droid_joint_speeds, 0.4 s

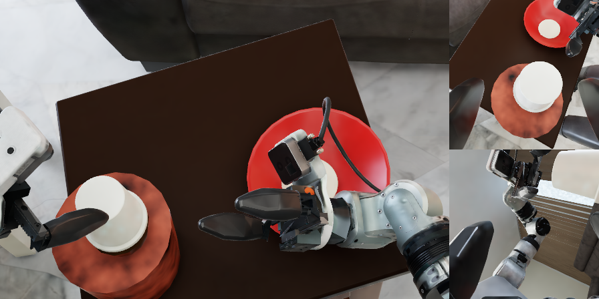R joints -26 -15 6 28 76 70 65, 255 0 928, 14 86 49, 19 47 -87, 78. L joints -67 73 -28 -6 -40 63 -69, 303 132 996, 28 -64 -71, -91 -41 1, 78. Camera 4 1 1607, 43 -2 -90, -27 -96 -10

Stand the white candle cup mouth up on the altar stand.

[-0.04, 0.05, 0.01, 0.04, 0.02, 0.00, -0.01, 0.00, 0.00, 0.00, 0.00, 0.00, 0.00, 0.00, 0.00, 0.00]
